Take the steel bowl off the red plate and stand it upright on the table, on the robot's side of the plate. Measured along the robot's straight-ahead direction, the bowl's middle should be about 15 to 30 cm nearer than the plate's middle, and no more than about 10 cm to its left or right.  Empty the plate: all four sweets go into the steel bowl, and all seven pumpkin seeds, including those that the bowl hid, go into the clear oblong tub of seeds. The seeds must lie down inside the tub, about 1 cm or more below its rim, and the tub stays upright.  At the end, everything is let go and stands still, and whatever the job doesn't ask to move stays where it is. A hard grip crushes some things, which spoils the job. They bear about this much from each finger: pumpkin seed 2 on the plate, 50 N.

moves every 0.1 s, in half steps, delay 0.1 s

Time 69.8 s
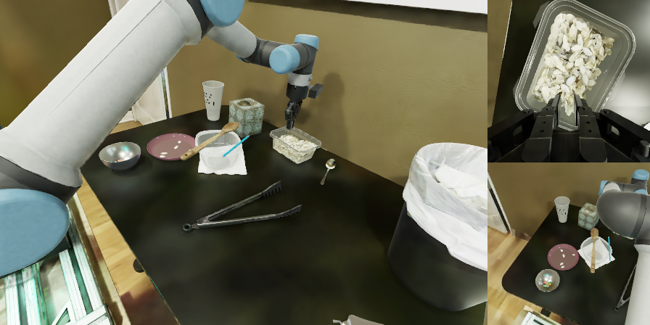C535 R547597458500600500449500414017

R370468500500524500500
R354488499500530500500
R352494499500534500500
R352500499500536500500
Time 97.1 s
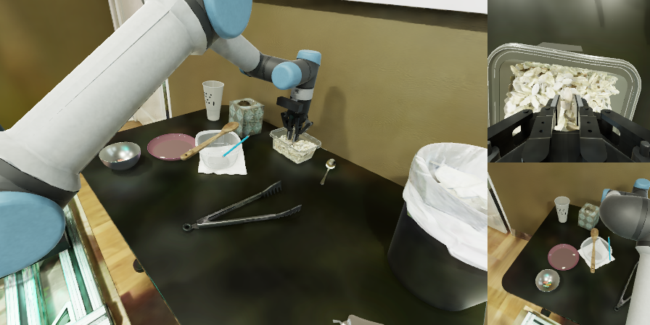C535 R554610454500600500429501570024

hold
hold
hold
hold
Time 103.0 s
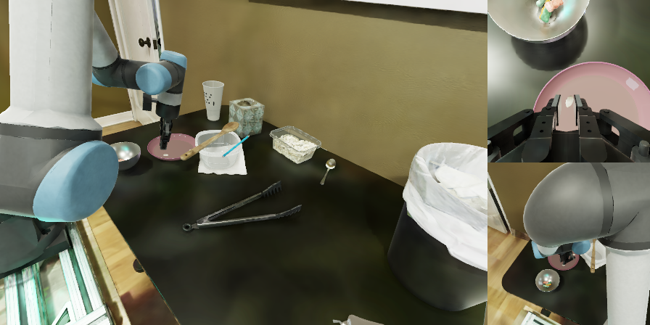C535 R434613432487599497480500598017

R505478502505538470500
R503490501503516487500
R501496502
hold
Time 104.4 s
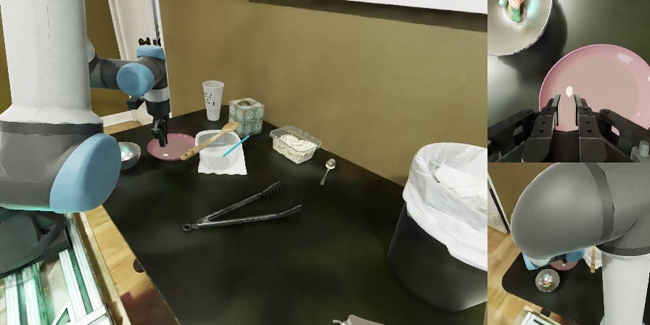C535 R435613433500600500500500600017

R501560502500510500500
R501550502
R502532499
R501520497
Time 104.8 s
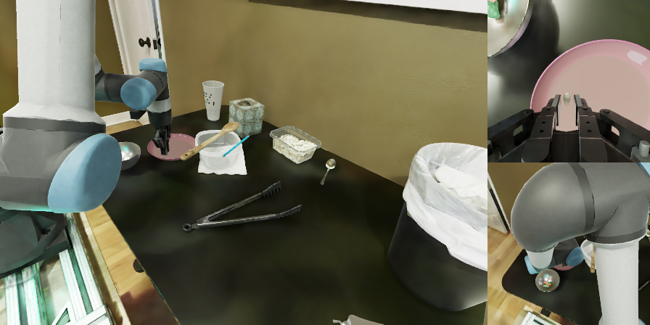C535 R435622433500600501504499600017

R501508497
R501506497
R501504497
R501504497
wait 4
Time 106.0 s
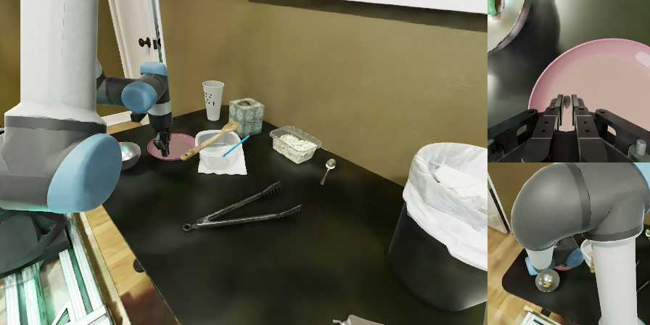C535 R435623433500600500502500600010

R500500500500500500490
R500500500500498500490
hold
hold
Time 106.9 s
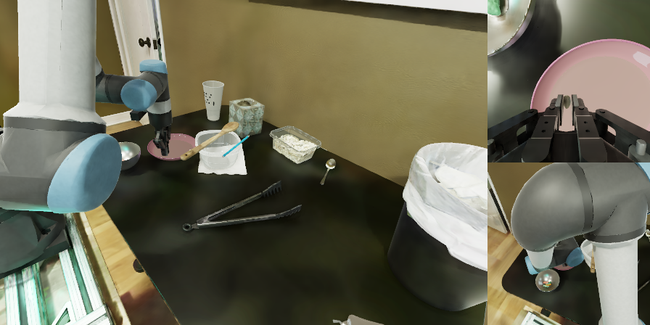C535 R435620433500600500502500600010

R515392508500492500490
R530380512500482500490
R564390521502470499490
R587408526503464501490
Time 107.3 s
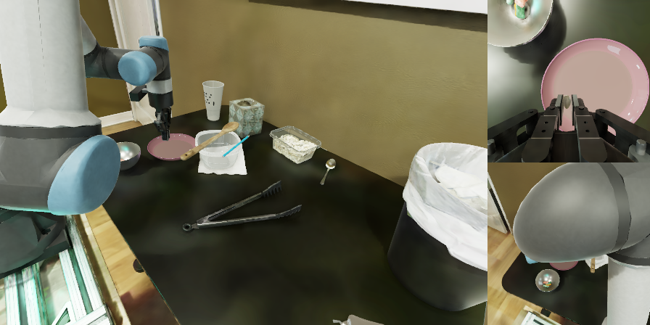C535 R440601433500600499493501600010

R618444535503456501490
R632462536503452501490
R645484539502446499490
R645490539502442499490
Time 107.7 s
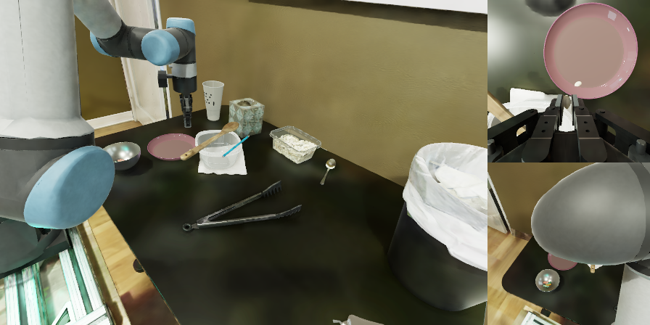C535 R466593440500600500460500592010

R645498539500438500490
R646498536500438500490
R646498536500438500490
R646498536500438500490
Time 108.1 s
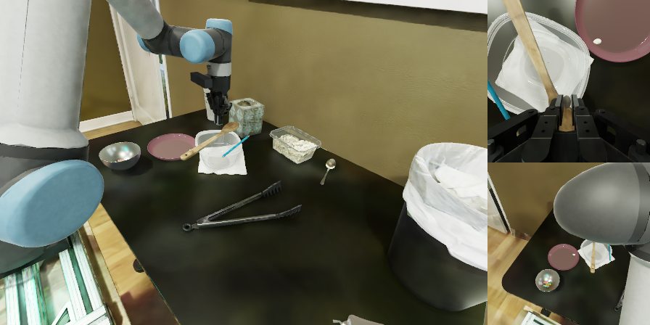C535 R492593446500600499428500569010

R644498537500438500490
R644498537500438500490
R646498536502442499490
R647500538502444499490
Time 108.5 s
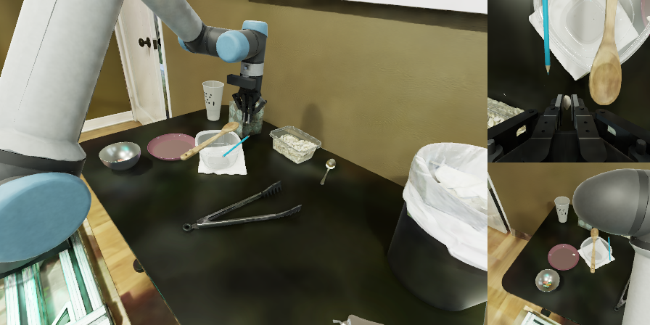C535 R515593452500600499409500541010

R646504536500450500490
R644508537500454500490
R632530532500462500490
R623550530500470500490
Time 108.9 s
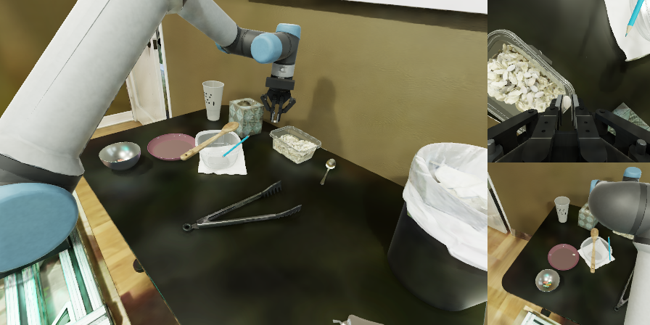C535 R544596459500600500401500511010

R584572520501484502490
R556578514501494502490
R522564504
R513544504
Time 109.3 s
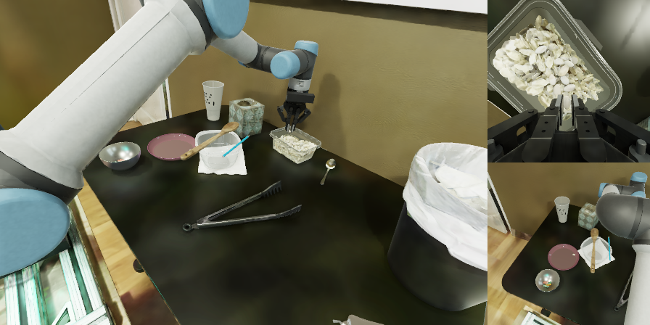C535 R553608461499600500400499506010

R504518503502498499514
R504508503502496499514
R501500502500496500514
R501498502500498500506
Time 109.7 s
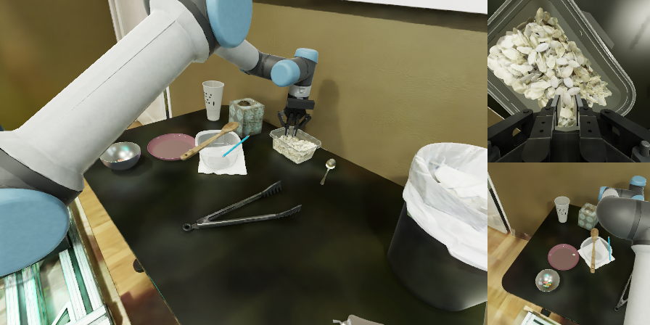C535 R553610461500600500400500504024

hold
hold
hold
hold
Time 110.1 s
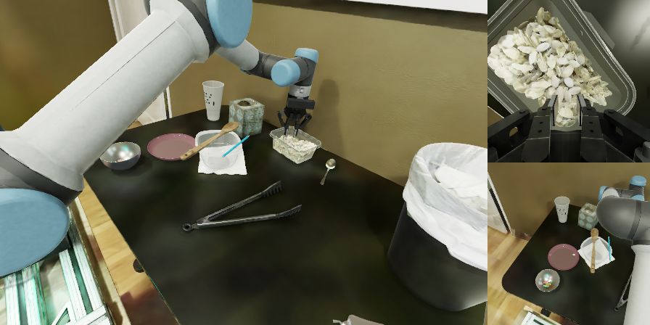C535 R553610461500600500400500504024

R500488500
R500478500
R497450499
R494428501
R464418496495490498500
R436424492490480498500
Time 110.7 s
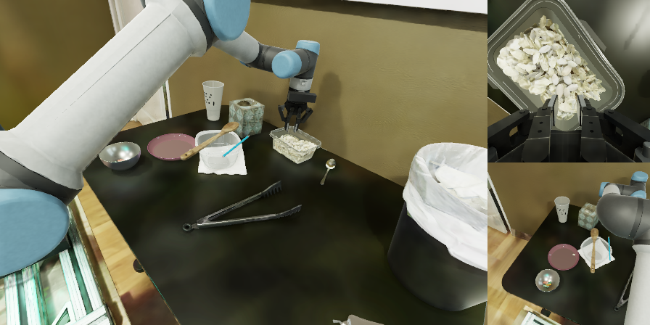C535 R551601461499600499400499503024

R394444484481464498500
R373460479477456498500
R357478474470444495500
R357486474470440490500
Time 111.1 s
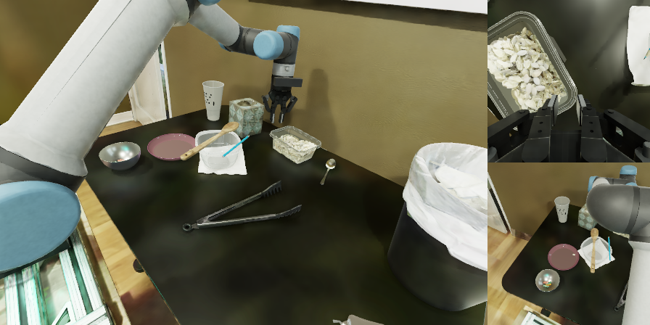C535 R530594457503599485403499478024

R357490474468434485500
R358492475469434482500
R360492474469430478500
R359492477470430475500
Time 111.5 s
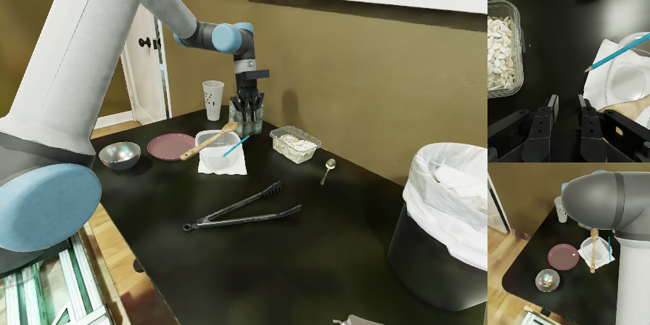C535 R501594452526592469424500435024

R359492477474430471500
R360492479478430471500
R359494477483434471500
R360494479485436470500
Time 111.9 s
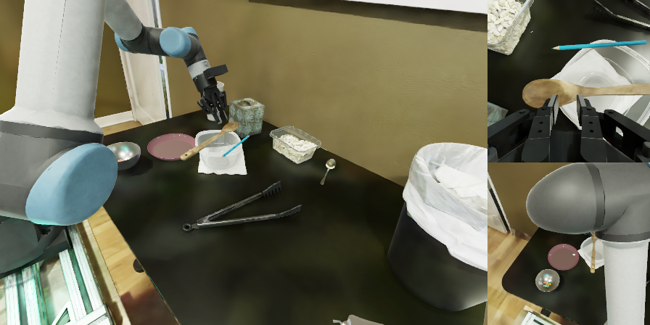C535 R476593447554580474458500409024

R362506480489444470500
R367518480493448472500
R394542484496462479500
R420558489499470485500
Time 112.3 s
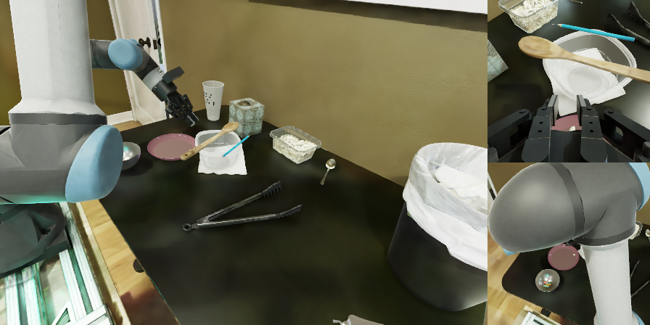C535 R454598444572569490486500401024

R460574496500486491500
R480580496500492496500
R497564499
R499546498
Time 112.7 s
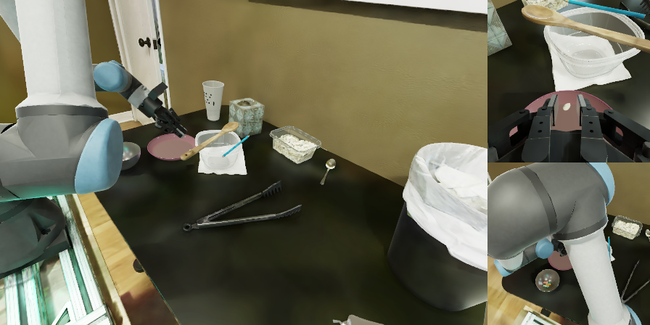C535 R450611444574567494491500400024

R500520500
R500508500
hold
hold
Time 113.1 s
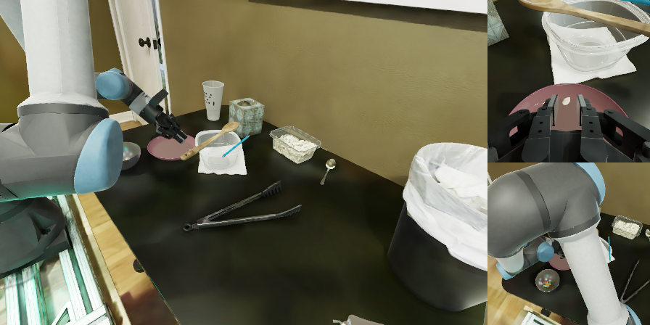C535 R450613444574567493491500400024

R511506499500500500476
R520512499500500500476
R543528496500498500476
R556536496500496500492
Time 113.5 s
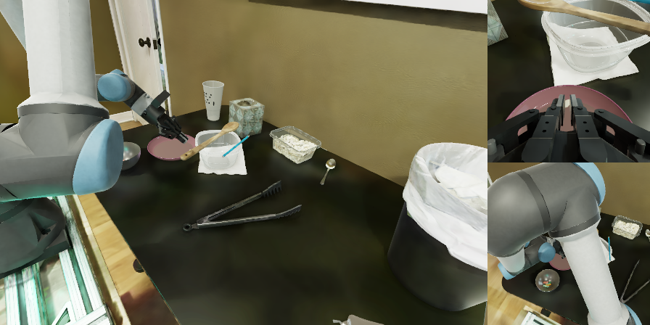C535 R453615444574567494491500400001

R547540496
R525534496
R498522496
R488514499
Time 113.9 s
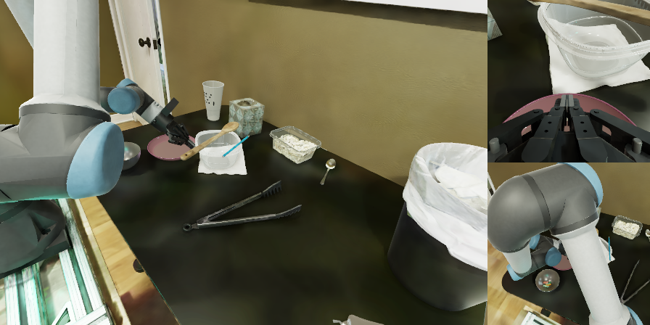C535 R458621443574567495493500400001

R480506501
R479504502
R478502500
R478502500
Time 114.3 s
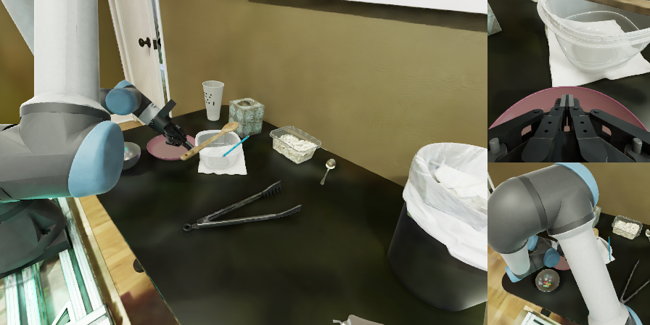C535 R456621444574567495493500400001

R485502501
R491502500
R496492500500502504499
R496484500499504507499
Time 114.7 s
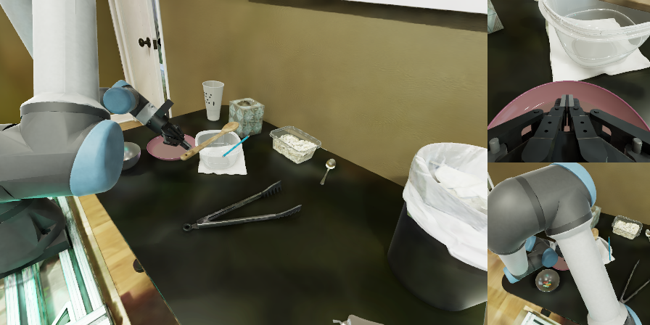C535 R454621444574567495493500400001

R495476498505526531516
R495472498509548554516
R496470500520562571516
R495472503525562568500
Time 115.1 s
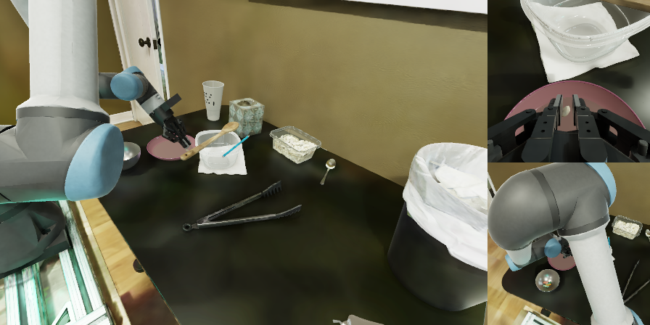C535 R453617443545588483465500406017

R496474504535562565500
R496472506538562562500
R499470507536552549500
R500472504531542538500
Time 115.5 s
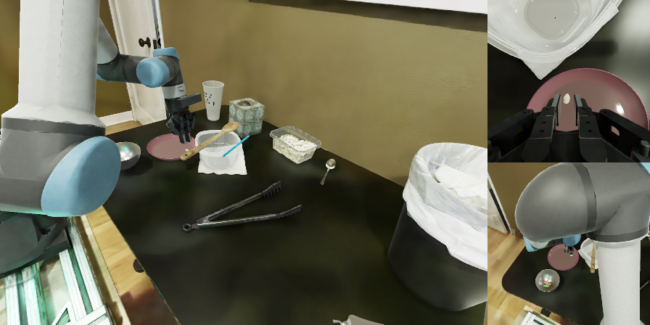C535 R452613444506600494434500425017

R499482503519524520500
R500490500509510509500
R500496500
hold
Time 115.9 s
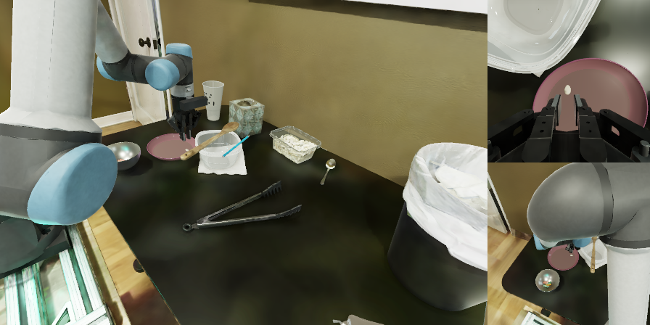C535 R452611444500600500429500430017

hold
hold
hold
hold
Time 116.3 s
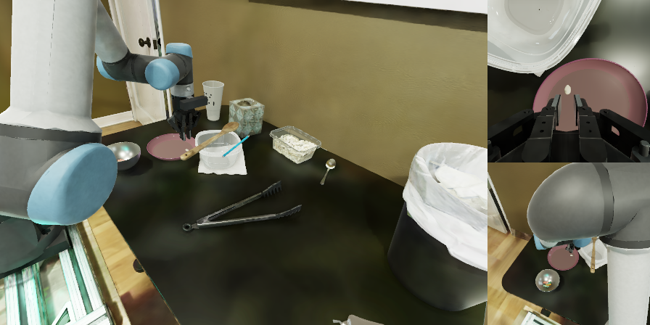C535 R452611444500600500429500430017

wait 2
R500508500
R498518501500504500500
R498542501
R498560501500508500500
R497562499
R497550499
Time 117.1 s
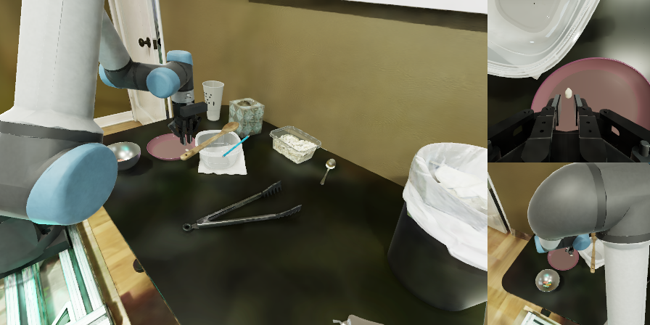C535 R452619445500600501426501433017

R497532499
R497522499
R497510499
R497506499
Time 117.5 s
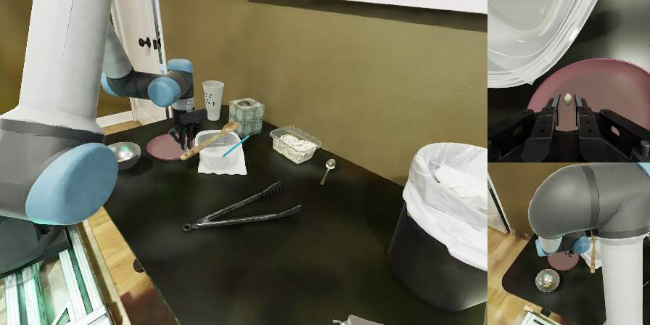C535 R452623444500600501426501433017

R497504499
R497504499
R497504499
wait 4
R500502500500498500483
R500502500500496500483
R500500500500498500484
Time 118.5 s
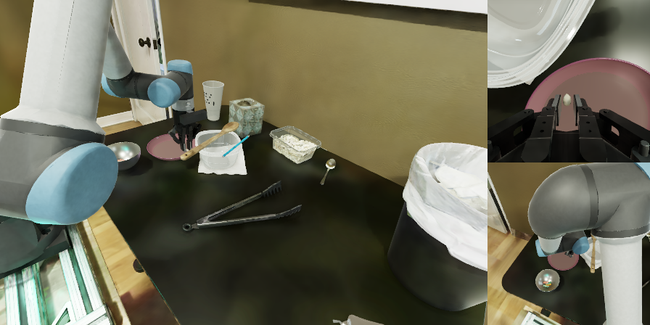C535 R452623444500600501427500432011

R500500500500500500490
R500500500500500500490
R500500500500498500490
hold
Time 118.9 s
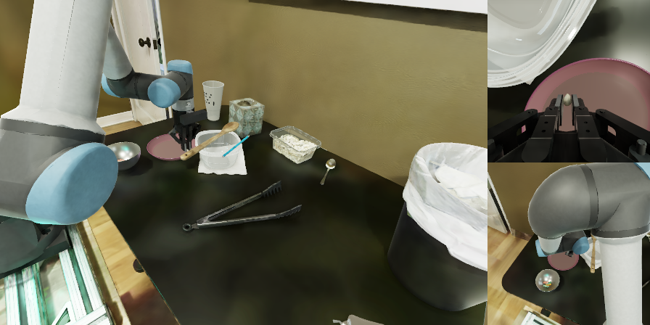C535 R452623444500600501427500431011

R500490500
R500478500
R500448500
R501424502
